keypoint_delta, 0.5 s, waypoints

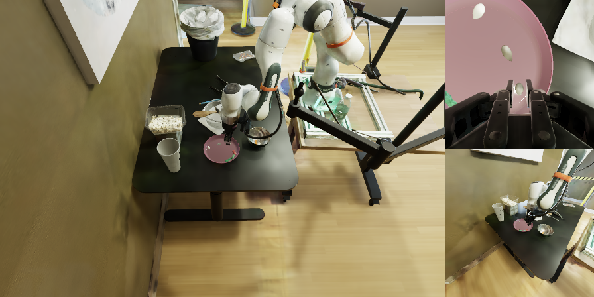R 33 1018 808, -2 100 -3, 22 4 97, 20. Camera 1037, 0 80 60, 100 0 0

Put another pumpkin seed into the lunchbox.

R501505500499499495501500504
